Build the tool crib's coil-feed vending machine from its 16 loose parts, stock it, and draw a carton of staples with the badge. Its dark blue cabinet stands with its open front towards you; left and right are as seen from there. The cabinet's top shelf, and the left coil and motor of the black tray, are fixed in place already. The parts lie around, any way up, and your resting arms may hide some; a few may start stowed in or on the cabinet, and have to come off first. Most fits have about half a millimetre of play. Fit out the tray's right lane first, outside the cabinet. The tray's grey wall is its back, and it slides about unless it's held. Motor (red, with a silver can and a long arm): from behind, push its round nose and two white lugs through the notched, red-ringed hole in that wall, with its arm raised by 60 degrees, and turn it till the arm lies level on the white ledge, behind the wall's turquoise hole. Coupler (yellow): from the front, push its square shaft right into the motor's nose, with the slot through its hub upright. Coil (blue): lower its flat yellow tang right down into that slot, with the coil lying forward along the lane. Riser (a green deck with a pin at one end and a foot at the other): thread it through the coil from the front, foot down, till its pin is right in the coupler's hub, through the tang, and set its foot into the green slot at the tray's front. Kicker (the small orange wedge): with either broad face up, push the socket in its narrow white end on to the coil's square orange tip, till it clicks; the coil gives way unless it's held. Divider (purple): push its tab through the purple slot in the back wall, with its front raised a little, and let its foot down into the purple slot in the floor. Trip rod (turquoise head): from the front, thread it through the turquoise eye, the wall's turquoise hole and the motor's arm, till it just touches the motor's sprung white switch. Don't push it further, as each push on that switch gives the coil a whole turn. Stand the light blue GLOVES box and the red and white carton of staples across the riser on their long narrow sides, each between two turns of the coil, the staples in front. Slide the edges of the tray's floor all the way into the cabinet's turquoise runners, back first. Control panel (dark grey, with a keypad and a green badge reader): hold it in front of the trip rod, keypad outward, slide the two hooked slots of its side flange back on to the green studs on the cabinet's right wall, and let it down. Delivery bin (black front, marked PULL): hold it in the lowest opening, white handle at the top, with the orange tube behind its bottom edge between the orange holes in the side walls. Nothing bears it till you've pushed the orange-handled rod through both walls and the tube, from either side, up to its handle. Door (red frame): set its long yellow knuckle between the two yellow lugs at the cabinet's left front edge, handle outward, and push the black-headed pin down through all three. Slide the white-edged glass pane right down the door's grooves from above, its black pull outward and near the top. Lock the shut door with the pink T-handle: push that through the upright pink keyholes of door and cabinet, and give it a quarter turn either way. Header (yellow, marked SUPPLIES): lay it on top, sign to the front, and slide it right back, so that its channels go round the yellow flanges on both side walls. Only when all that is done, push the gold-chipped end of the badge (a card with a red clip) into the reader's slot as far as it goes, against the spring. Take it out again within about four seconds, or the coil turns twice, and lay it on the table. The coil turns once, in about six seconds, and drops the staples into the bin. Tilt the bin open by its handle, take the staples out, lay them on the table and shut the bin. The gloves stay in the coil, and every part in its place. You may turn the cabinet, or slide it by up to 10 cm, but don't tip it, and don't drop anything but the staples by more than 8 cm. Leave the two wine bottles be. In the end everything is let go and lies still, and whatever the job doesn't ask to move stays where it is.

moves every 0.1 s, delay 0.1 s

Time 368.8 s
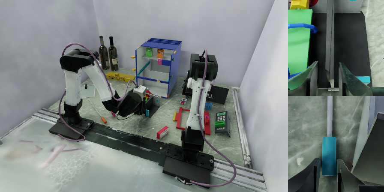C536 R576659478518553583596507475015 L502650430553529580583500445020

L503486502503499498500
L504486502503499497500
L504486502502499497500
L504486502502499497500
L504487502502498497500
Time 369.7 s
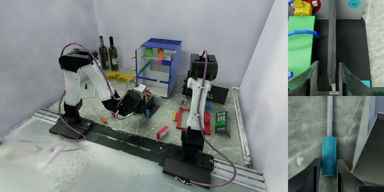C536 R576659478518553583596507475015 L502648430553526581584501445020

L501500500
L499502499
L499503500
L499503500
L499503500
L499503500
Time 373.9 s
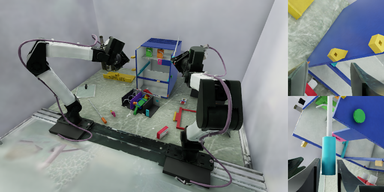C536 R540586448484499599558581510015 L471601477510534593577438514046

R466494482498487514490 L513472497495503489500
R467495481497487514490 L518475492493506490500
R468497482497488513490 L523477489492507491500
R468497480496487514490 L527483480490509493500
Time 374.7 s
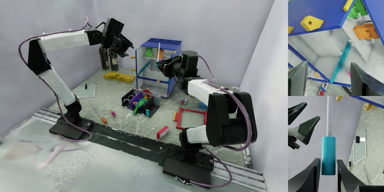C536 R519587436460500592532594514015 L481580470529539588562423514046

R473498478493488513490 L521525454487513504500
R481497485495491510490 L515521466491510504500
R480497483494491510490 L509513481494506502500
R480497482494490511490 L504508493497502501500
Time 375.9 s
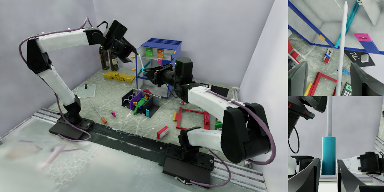C536 R503589420438504579506600500015 L486585457538549578565425515046

R493495493498496504490 L502504500
R493495494498496504490 L502504500
R494496495499497503490 L501504501
R496495498500497503490 L501503501
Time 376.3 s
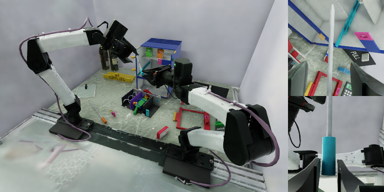C536 R501589417436504577503600497015 L487586457539549578565425515046

R497495500
R499495501
R499494502
R500494502
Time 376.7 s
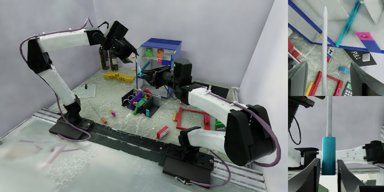C536 R500590416434504575502600496015 L487586457539549578565426515046

R500494502
R500493502
R500492501503500501490
R500494502
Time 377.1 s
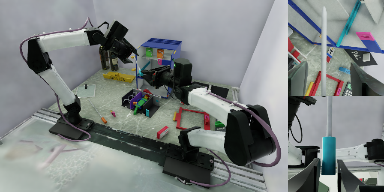C536 R500589416433503575501600497015 L487586457538550578565426515046

R501495502
R501497501
R501497501
R501497501
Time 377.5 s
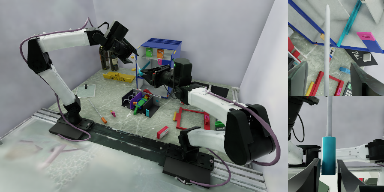C536 R500589416433502575501600498015 L487586457538550578565426515046

R501497501
R501497501
R501497501
R501497500
R500497500
R500497500
R500498500
R500498500
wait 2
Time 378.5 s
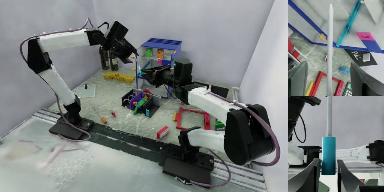C536 R500588416434502575500600498015 L487586457539549578565426515046

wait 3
L502503504500501501500
L505506508500502502500
L505506508
L505507510
L504505510
L504503510
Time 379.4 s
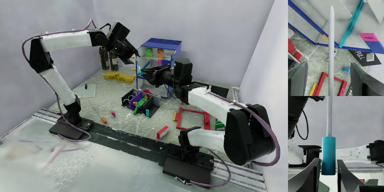C536 R500588416434501575500600498015 L489588459539551577567427514046

L503502508
L503502508
L503502508
L504503509
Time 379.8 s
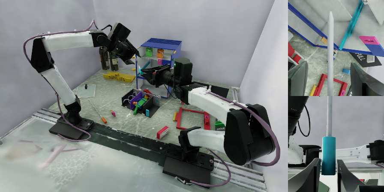C536 R500588416434501575500600498015 L490589461539550577567427513046

L504503509
L502502507
L501501505
L500499504
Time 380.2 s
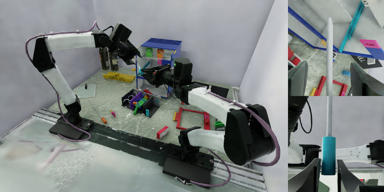C536 R500588416434501575500600498015 L491591462539551577568428513046

L500499503
L499499503
L499499503
L499499502
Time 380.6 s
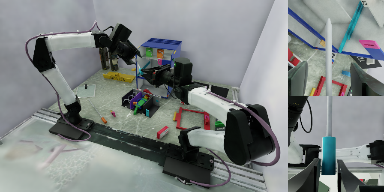C536 R500588416434501575500600498015 L491591463539550577567427513046

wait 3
L501500500
L501501500500501499500
hold
hold
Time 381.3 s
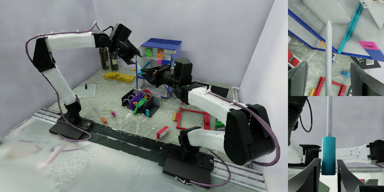C536 R500588416434501575500600498015 L491591463540550577567427513046

hold
hold
hold
L499499499500500500460
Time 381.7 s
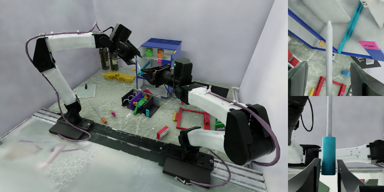C536 R500588416434501575500600498015 L491591463540550577567427513046

L499499499500500500460
L499499499500500500467
L499499499500500500495
L499499499500500500495
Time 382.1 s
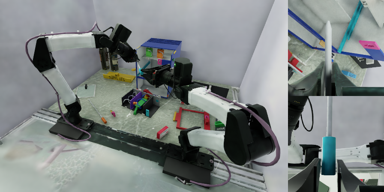C536 R500588416433502575500600498015 L492591463540550576567427513005

L499499499500500500495
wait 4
R500500500500500500514
R500500500500500500512
R500500500500500500511
hold
hold
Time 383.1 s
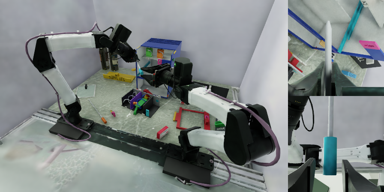C536 R500587416433501575501600499026 L491591463540550576567427513005

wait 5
R506501493 L502511490501504504495
R511501487 L503522480502508509495
R515503484 L503529474503510512495
R516505481 L505532470505512514495
R514514481495499499500 L505532471506511514495
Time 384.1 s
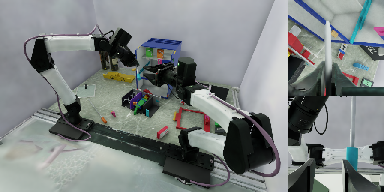C536 R504584413435497576499600503026 L491598457542554573573433508005

R512521482492498498500 L504528474506510513495
R509533490484499499500 L505526475507510512495
R507541496479499500500 L505526476507510511495
R505546501475500501500 L505527477507509511495
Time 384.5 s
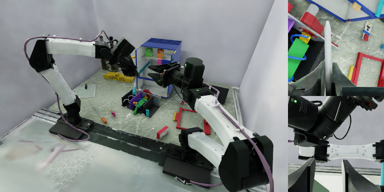C536 R509582409436497577499600504026 L492608447543558569583445495005

R506547502473501503500 L506529476507509512495
R506546503472501504500 L507530475507510512495
R506545503473501504500 L507532476507509513495
R506546503472502504500 L506537476506510515495
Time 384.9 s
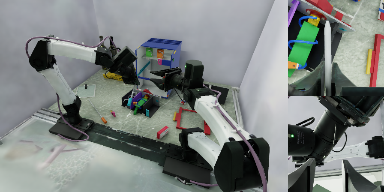C536 R511590410438509578498599487026 L493616437544560566588455482005

R506546503471502505500 L506537475506510515495
R506543501472502505500 L505536476506509514495
R507542501473502506500 L505537475507509514495
R506541500473502506500 L504538475507510514495
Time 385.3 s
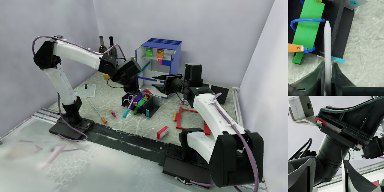C536 R514599412441523577495595468026 L495626428543565563590469470005

R505538499474502506500 L504536476507509514495
R505538499474502506500 L503537475507510514495
R506537498474502506500 L504537475507510515495
R506533498475502506500 L504535476507510514495
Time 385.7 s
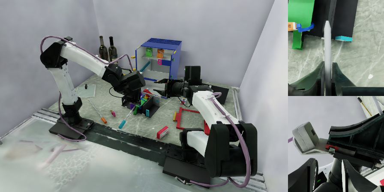C536 R516607414443536573491586450026 L496637418542568560589482458005

R506533498474503507500 L504535475507510514495
R506533497473503507500 L506533475507510513495
R505525497478502507500 L507524480507508510495
R506526497476503507500 L510520493506505505495
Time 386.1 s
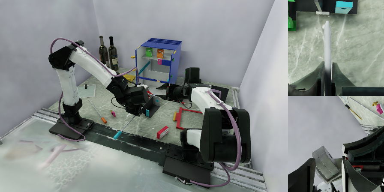C536 R519617415445550566486573433026 L495649409537573558585498447005

R506527497474503508500 L511517505505501501495
R507531498471504508500 L511511509504500499495
R508534498469505509500 L507509508504499500495
R507535496469505509500 L503507509504499501495
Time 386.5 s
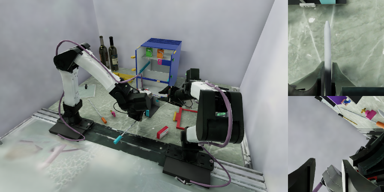C536 R522626417446562556481556420026 L498653407539573557582500443005

R507533495469505509500 L501506508503498501495
R506529495471505509500 L500506508503498501495
R505525494474505508500 L499507509503498502495
R503521493477504508500 L499506508503498502495
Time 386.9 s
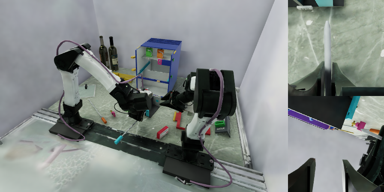C536 R526637419446573541474532409026 L498653407539572557582500443005

R500513491483503507500 L499504505503499501495
R500510491484503506500 L500501502
R499509491485503506500 L500499501
R500510491485503506500
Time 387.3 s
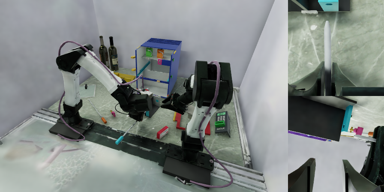C536 R528641419445577533471520406026 L498655409537571560583503445005

R500511491485503506500
R500511490485503506500
R499509491485503506500
R499508490486503505500
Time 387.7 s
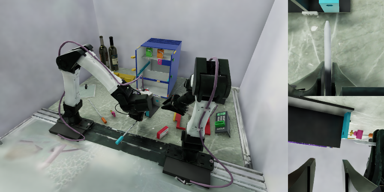C536 R529645420444578528470512405026 L498655409537571560583503445005

R498506489488503505500
R498503488490503504500 L500499498
R497502489491502504500 L501499499
R497502489491502504500 L500499499
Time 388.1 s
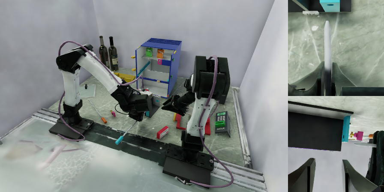C536 R529646420444579526469509405026 L498655409537571560583503445005

R497502489491502504500 L500499499
R497502489491502504500 L501499499
R497502489492502504500 L501499499
R498501492494502503500
R498500495496501503500
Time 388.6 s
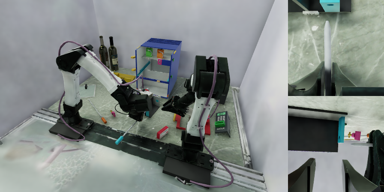C536 R529646418443579522468503405026 L498655409537571560583503445005

R498500497498501502500
R498499499
hold
hold
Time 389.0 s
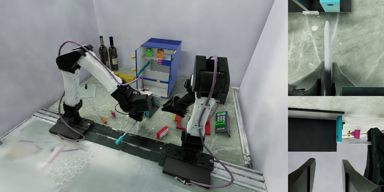C536 R529646418442579521467500406026 L498655409537571560583503445005

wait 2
L503501501
L505502503499500500495
L506504503
L508505504498500500495
L509507505
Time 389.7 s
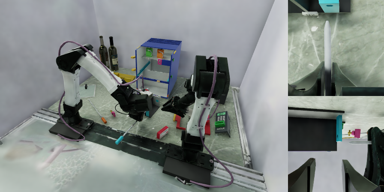C536 R529646418442578521467500406026 L498655410538571560583503444005

L510509506497499500495
L509509503
L508506500
R500502499 L507504499
